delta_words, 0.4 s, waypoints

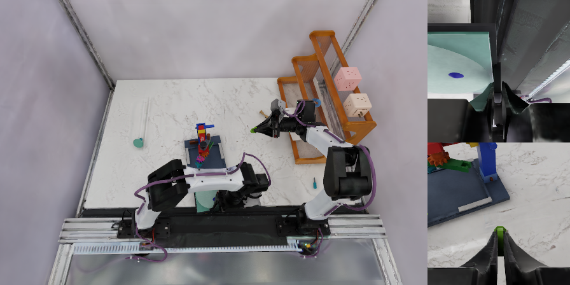R 167 796 524, -96 19 20, 21 0 98, 6. L 4 894 227, -22 96 -15, 16 -11 -98, 7. Camera 953, -1 87 50, 100 1 0

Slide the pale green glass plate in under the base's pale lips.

R right 0 tipaway 0 close 6 L left 5 down 9 away 16 tipaway 0 close 7
